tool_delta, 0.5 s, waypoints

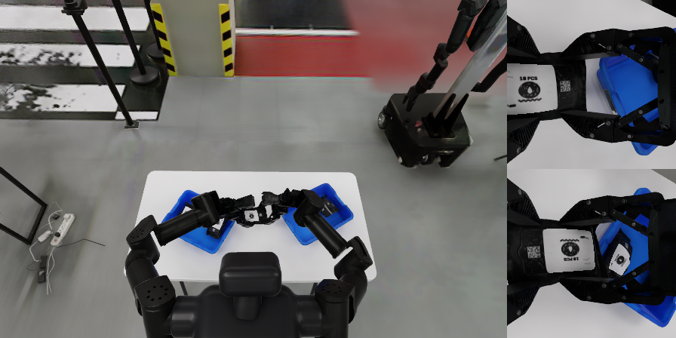R 43 1286 618, -57 82 6, -10 -14 98, 67. L -3 1291 611, 54 82 18, 11 14 -98, 68. Camera 1431, 0 82 57, 100 0 0

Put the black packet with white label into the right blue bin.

R417502454480500533460 L459502454508498477525
